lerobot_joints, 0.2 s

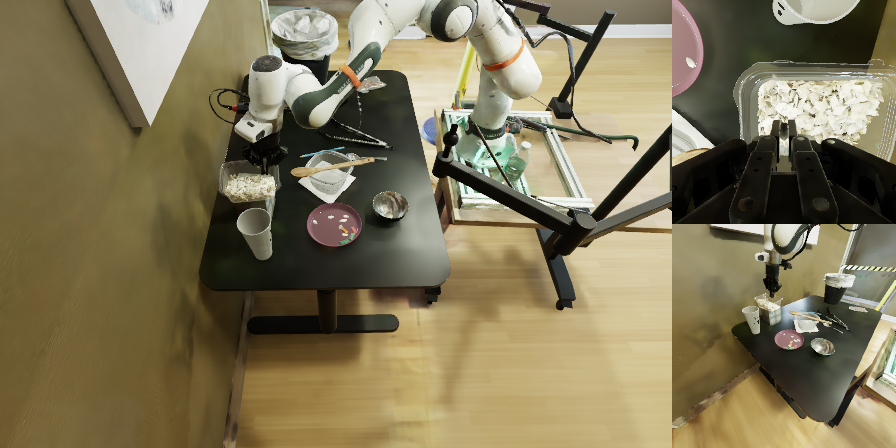R joints 12 42 12 -80 -13 130 -75, 719 279 230, 16 2 -99, 96 21 17, 10. Camera 464 1075 1037, 3 -60 -80, -100 -5 0
{"j1.pos": 12.4, "j2.pos": 41.7, "j3.pos": 12.4, "j4.pos": -80.3, "j5.pos": -13.1, "j6.pos": 130.4, "j7.pos": -74.6, "grip.pos": 11}

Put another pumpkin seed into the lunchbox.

{"j1.pos": 10.7, "j2.pos": 46.0, "j3.pos": 13.7, "j4.pos": -74.4, "j5.pos": -12.1, "j6.pos": 129.2, "j7.pos": -79.9, "grip.pos": 0}
